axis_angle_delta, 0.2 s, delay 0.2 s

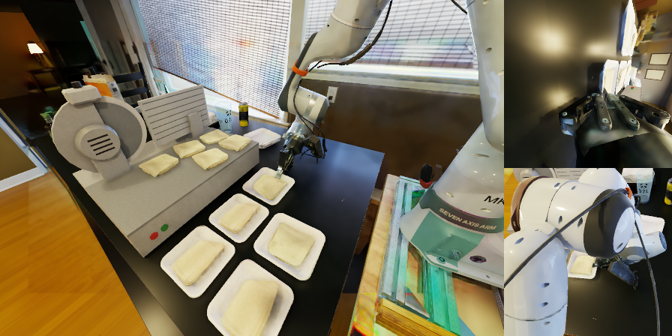R 458 -4 22, -1 80 -61, 1 61 80, 9. Camera 198 494 473, 50 -63 -59, -80 -60 -4

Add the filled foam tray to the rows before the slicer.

position: 0.2 -0.1 -0.1; rotation: 0.56 -0.64 0.52 0.3; gripper: 0.8
